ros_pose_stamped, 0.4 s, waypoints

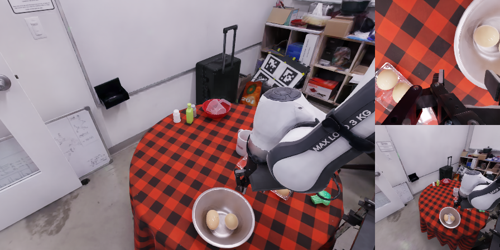R 459 108 159, 1 1 -100, 64 77 1, 56. Camera 313 486 719, 59 -50 -63, -67 -74 -4
pose: {position: {x: 0.4595, y: 0.1076, z: 0.1589}, orientation: {x: 0.338, y: 0.941, z: 0.006, w: 0.003}}
gripper: {position: 0.0560}

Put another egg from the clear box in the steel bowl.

pose: {position: {x: 0.4663, y: -0.0265, z: 0.1528}, orientation: {x: 0.058, y: 0.998, z: 0.000, w: -0.001}}
gripper: {position: 0.0619}
